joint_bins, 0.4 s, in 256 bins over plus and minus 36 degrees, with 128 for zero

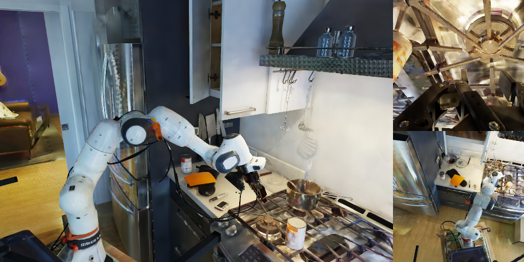R joints -41 29 1 -99 -11 155 4, 593 -503 167, 28 -35 -89, 60 79 -12, 44. Camera -476 -932 842, 76 58 -30, 60 -80 0

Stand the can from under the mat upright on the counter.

101 131 126 134 155 141 116 128
